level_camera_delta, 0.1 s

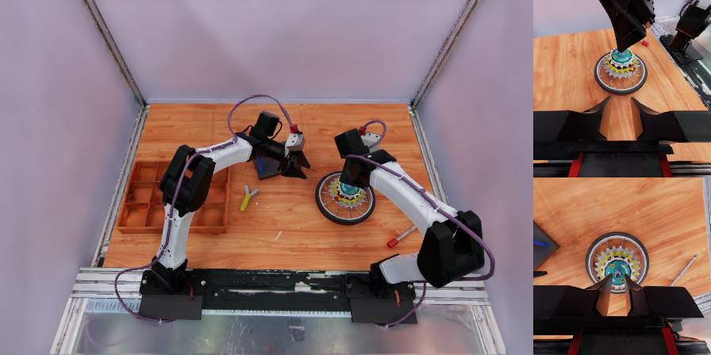R 256 809 472, 26 81 53, 93 -5 -38, 25. L 111 818 514, 92 27 -28, -29 -3 -96, 39. Camera 936, -2 86 51, 100 2 0

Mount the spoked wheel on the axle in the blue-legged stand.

R501488501502503503501 L500500500500500500499
